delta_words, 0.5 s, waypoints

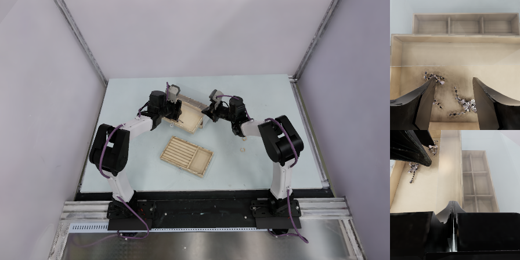R 16 850 615, -85 17 49, 49 -3 87, 0. L -123 868 638, 42 54 73, 87 -1 -49, 52. Camera 972, -3 86 51, 100 3 0

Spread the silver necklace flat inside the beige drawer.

R down 9 near 3 tipnear 2 L left 10 up 17 near 25 tipaway 1 open 1
